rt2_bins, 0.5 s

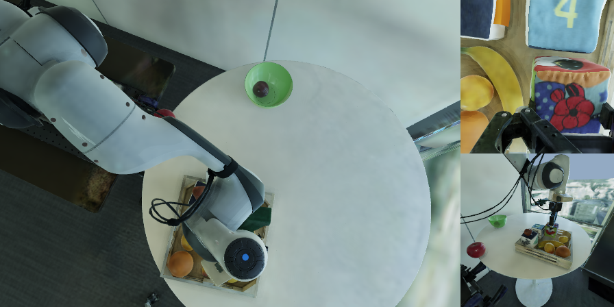R 659 -207 98, 0 -1 -100, 97 23 0, 70. Camera 610 -154 977, -8 19 -98, 92 40 0

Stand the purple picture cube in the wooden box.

0 128 128 121 128 128 128 171
